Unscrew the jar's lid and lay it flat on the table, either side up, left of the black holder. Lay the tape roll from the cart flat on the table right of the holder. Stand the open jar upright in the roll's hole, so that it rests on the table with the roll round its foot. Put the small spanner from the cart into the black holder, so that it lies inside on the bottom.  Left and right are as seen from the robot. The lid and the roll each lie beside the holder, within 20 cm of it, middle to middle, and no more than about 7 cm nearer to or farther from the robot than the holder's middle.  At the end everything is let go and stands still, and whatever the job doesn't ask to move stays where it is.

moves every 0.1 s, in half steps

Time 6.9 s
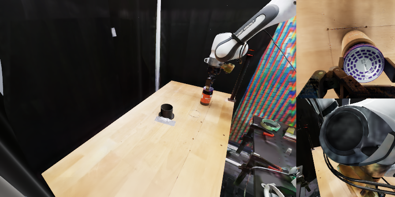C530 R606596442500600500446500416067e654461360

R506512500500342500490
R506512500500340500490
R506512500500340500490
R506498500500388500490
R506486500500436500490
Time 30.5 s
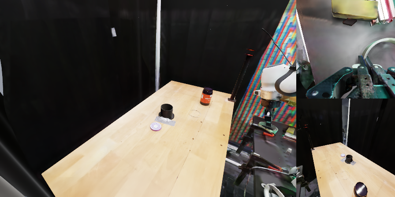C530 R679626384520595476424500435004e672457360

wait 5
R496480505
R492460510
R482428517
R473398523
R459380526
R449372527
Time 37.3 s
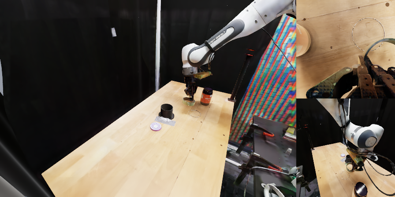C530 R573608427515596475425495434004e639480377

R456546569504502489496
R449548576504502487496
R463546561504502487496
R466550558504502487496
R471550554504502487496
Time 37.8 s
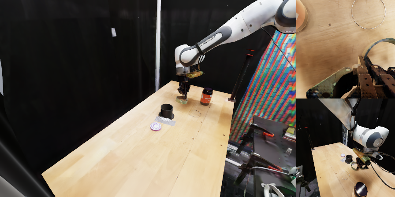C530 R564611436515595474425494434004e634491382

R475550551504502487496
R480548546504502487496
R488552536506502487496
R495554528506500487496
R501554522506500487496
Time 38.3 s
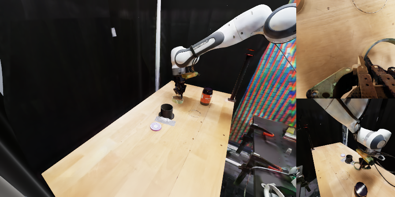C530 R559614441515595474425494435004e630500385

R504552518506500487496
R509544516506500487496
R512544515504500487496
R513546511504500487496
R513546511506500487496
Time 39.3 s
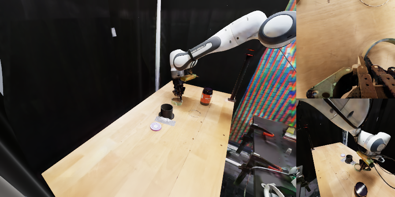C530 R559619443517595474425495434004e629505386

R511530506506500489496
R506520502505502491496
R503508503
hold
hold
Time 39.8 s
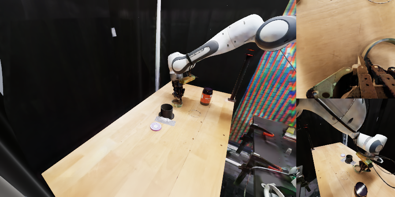C530 R560622443521595477424501434004e627507385

hold
hold
hold
hold
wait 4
R501498496497500501520
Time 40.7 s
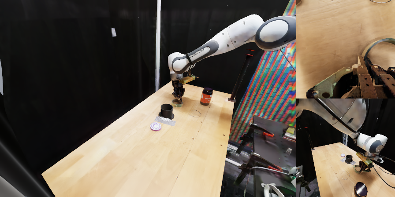C530 R560622444521595477424501435005e627508385

R501498496497500501520
R501498496497500501518
R499498496499500502509
R497498495
R497500495
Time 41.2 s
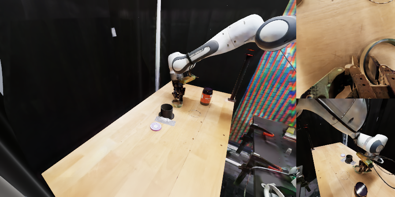C530 R560622444521595477424501435024e627508386

hold
hold
hold
hold
hold
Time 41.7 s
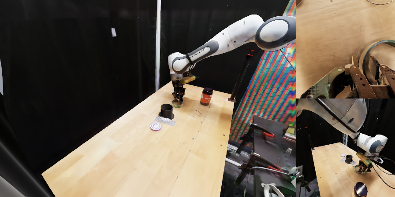C530 R561622443521595476424500435024e627507386

R499472502
R497448501
R504410501504496506500
R513382498506494508500
R540372493509490511500
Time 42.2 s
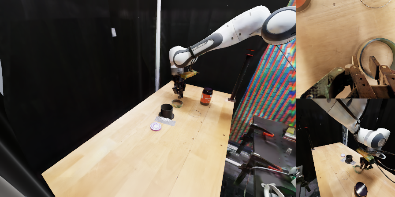C530 R560610444518596479425500434024e630499383

R565372490511488512500
R594388485512486515540
R614404481512486515540
R617428478510488514540
R614446475510488514540
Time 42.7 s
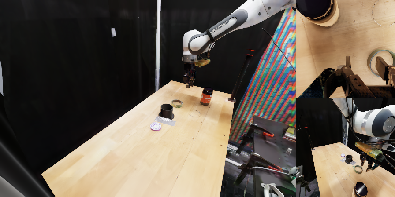C530 R576591445512599488429500429051e643476375

R599458476509490511540
R592466478508490513532
R586468483508490513522
R578470486508490513513
R556474491507492511500
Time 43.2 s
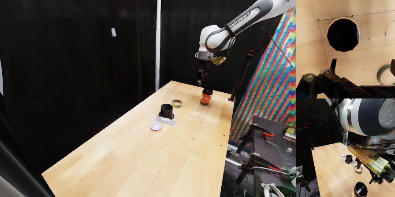C530 R594587443507600494433500426087e654463364

R544478494507492511500
R532480498507492511500
R527482501505492510500
R524482504505494510500
R519482506506494508500
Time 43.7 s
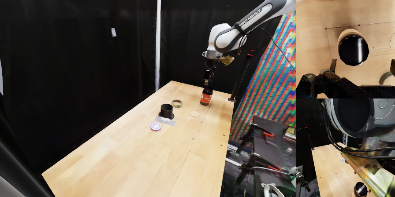C530 R603585441504600497435501424087e658459358

R514484509504496508500
R509484510504496508500
R507484511504496508500
R506484513504494508500
R504484514504496508500
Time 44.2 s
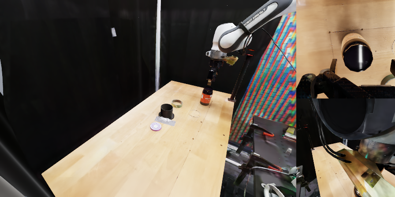C530 R607585440503600498436501423087e660457356

R497484514504496508500
R493484515502496507500
R489486515503496505500
R488486517503496505500
R488486517503498505500
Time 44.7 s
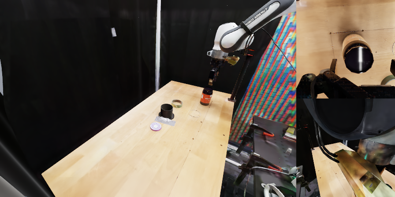C530 R608584440502600499436501423087e660457354

R488486517503498505500
R489488515
R491490514
R492496510
R494500506
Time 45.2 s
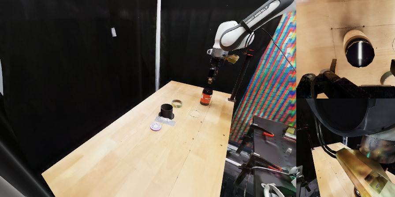C530 R607582442500600501437501423087e661456354

R496502501
R496504499
R496504499
R498504499
R498504499
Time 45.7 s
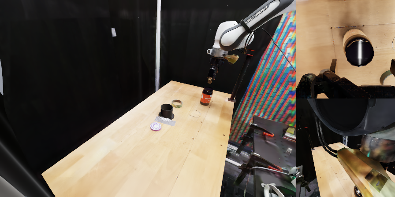C530 R607582442500600501437501422087e660456354

R500504500
R500504500
hold
hold
hold
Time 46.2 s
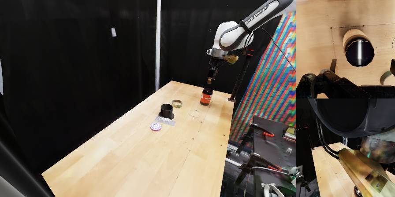C530 R607583442500600500437500423087e660457355

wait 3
R498522499
R496540499
R494552500
R492552504
R493546508
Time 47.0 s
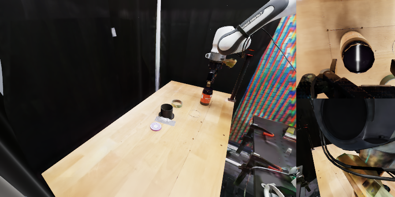C530 R606589440500600497437498422087e659458358

R495538509
R499528510
R499524510506500500500
R501522511507500498500
R501522511507500498500
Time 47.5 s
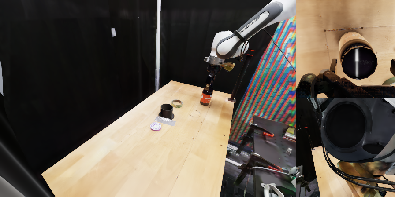C530 R605594440499600497437497422087e658460361

R501522511507500498500
R501516511507500498500
R501512511507500498500
R501506511507500498500
R501502511507500498500
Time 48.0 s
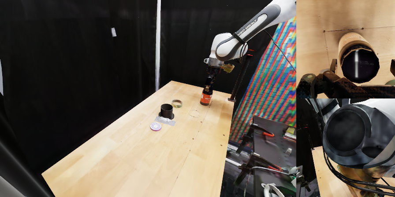C530 R605596440499600496437497422087e658461363

R501502511507500498500
R501502511507500498500
R501502509507502498500
R501504504
hold
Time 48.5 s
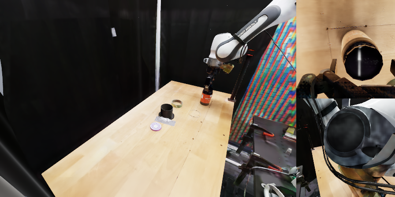C530 R605596442500600500437500422087e658461363

R503502497
R503500497
R503500497
R503498497
R503498497
R503498497
R503496499
R501496498
R501496498
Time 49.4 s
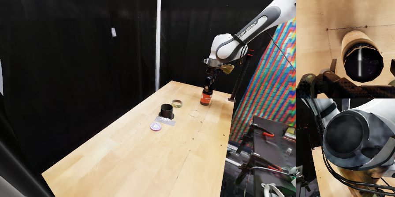C530 R605597442500600500437500423087e657461363

R501496498500500500460
R501496498500500500460
R501496498500500500460
R501496498500500500460
R501496498500500500460
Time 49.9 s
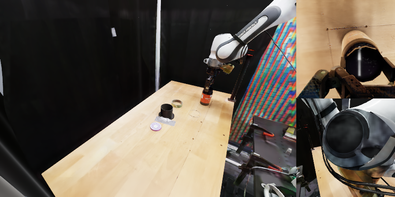C530 R605597442500600500437500423062e658461363

R501498498500500500460
R501498498500500500460
R501498498500500500460
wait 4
R499476502
R499456502
R469434498
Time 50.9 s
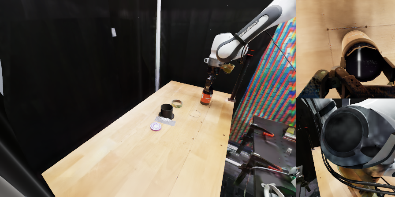C530 R605595442501600501437501423062e658461362

R437418492
R410428486501500504490
R393446485503500509490
R391466486504500512490
R422482493501502509490
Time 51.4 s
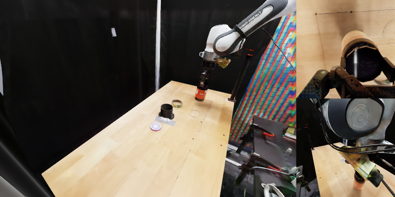C530 R591586438499600504438502422062e656459357

R420488500502502511490
R413492507504502514490
R396494507506502515490
R413498509504502512490
R407502507504502512490
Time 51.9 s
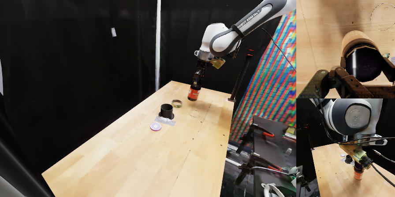C530 R579584435493599507437502422062e653459357

R406504510504500512490
R403504514506500513490
R413504515506500513490
R421508516505500510490
R433510518504500508490
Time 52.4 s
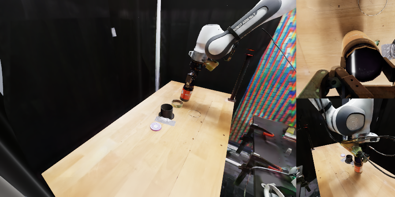C530 R566585434488599511437501422062e650461359

R441510518504502508490
R445510519504502508490
R451508519504500508490
R456506519504500506490
R458506519503500505490
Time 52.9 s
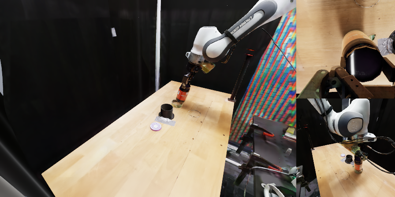C530 R560586433485598513437501422062e648463360

R459506520503502505490
R459506520503502505490
R465504522503500505490
R471504522
R475502523
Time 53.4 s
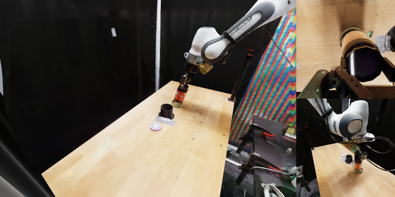C530 R557587433484598513437500422062e647464361

R478502522
R480500523
R480500523
R483502520
R487504515
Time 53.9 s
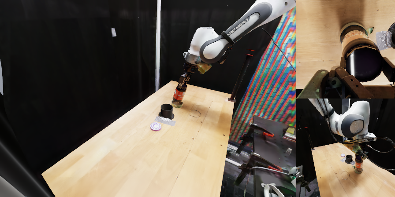C530 R555587435483598514437500422062e646465362

R493504508
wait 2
R503496499
R503496497
R505496497
R505496497
R505496497
R505496497
R505496497
R505496497
R502508501
R499520504
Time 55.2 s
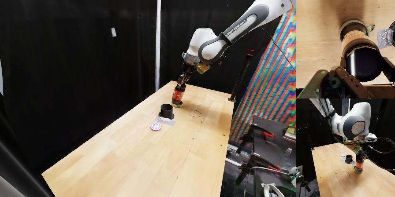C530 R554587436483598514437500422062e645466364

R502526501
R503530497
R507532492
R510530489
R513528485
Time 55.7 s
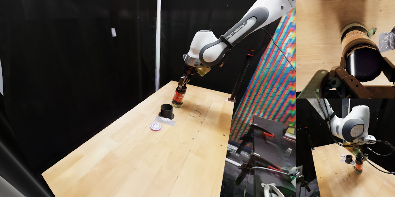C530 R556591435483598514437500422062e645466364

R516526484
R510524491495500496490
R503522497492500491490
R494520506488500485490
R486522510486500480490
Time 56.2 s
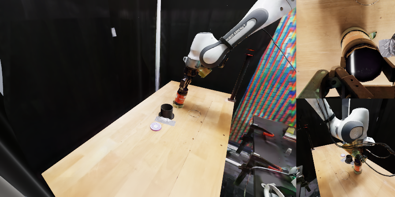C530 R558593434487599511437500422062e645467365

R476522515484500480490
R477520513488500485490
R477524513487500487490
R478524514487500487490
R480526514486500485490
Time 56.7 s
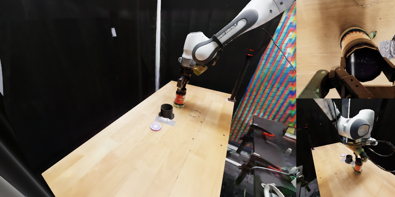C530 R556594435495600505437500422062e641471368

R482522511489500488490
R482522509491500490490
R487524506492500491490
R491520503494500494490
R494518500496500494490
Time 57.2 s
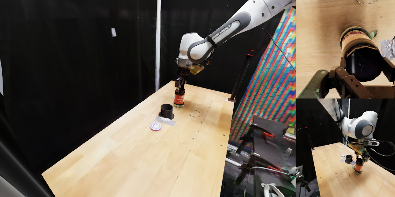C530 R554596437498600502437500423062e639475371

R494516498496500494490
R497514497496500494490
R497514497496498494490
R496512499
R496510499
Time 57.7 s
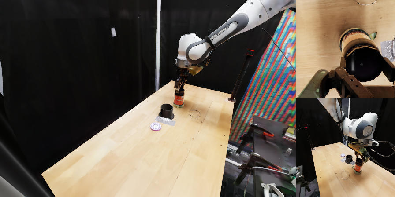C530 R554597437500600500437500423062e638476372

R497506501
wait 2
R503502499
R503502499
R503502499
R503502499
R503502499
R503502499
R503502499
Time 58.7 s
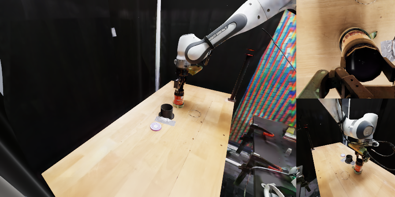C530 R553597437500600500437500423062e637477372

R503502499500500500518
R503502499500500500518
R503502499500500500518
R503502497500500500512
R503502497
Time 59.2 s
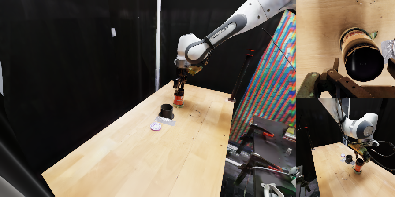C530 R553597437501600500437500423080e637477372

R501502496
R501502496
R501502496
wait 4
R500468500
R500438500
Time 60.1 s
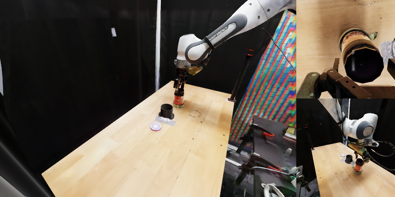C530 R553597437501600500437500422080e637476371

R499410464
R502392425
R505416423496500501460
R508448437496502501460
R511476461494506500460
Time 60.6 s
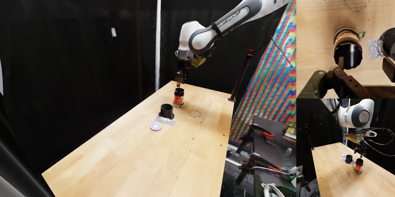C530 R552583430500600503439502420061e641469364

R512496477494508500460
R506502483494508500461
R504500487494508500471
R501496492496506501481
R502494494497504501491
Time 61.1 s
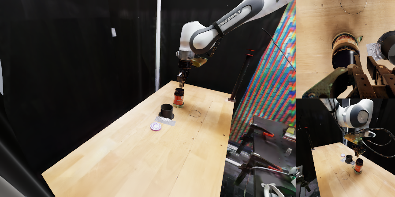C530 R553583428500600500437501422017e641468364

R501492496
R499494497
R499496497
hold
hold
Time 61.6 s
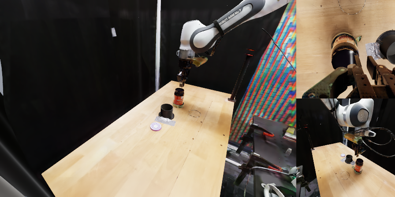C530 R553582428500600500437500423017e642468363

hold
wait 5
R494506475498496499500e496498494
R483524408494488494500e489494477
R474546308487476487500e479484451
R480568202481464481500e471474418
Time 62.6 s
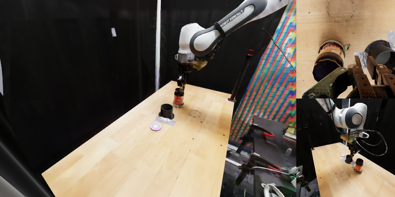C530 R551587412504600495443498418017e640467360

R491550258487472483500e478476427
R528554216488466479500e486470411
R580556187488460473500e497464396
R577542264491468478500e505470417
R621544241492464474500e513466405
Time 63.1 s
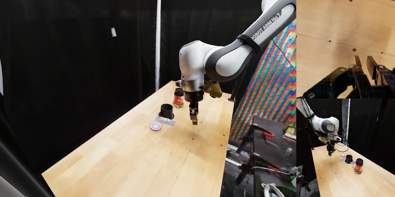C530 R557600354522597487464496407017e636463345

R665542243495460471500e526464399
R636528316497470478500e526470422
R663526323501468477500e535470421
R670518352503468480500e541470427
R670516376503470480500e546474433
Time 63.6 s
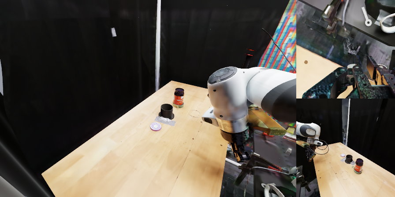C530 R588608316543590491485498401017e638459331

R632508414504478487500e541478448
R572498457504488495500e532484468
R521494488
R494492500
R485494501500500506500
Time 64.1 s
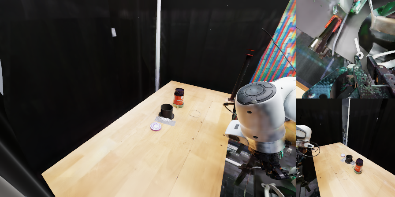C530 R603609308549587497493500400017e642457326

R484496499500500506500
R484496499
R485496499
R489498496
R493500496
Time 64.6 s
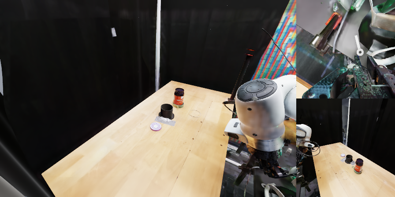C530 R601608308547588497492501400017e643456326

R497500495
hold
hold
hold
hold
